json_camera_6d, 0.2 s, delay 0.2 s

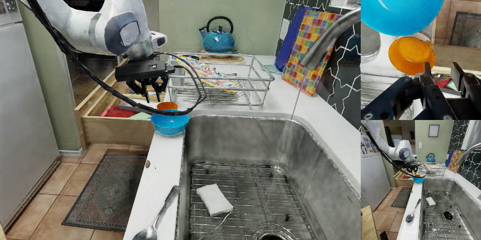R -90 -72 813, 15 70 70, -99 10 11, 33. Camera 394, 2 -88 -48
{"arm": {"position": [-0.090, -0.072, 0.813], "rotation": [-0.004, 0.705, -0.709, -0.989, 0.104, 0.108], "gripper": 0.033}}

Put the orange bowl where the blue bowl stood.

{"arm": {"position": [-0.084, -0.059, 0.820], "rotation": [-0.034, 0.629, -0.777, -0.986, 0.107, 0.130], "gripper": 0.032}}
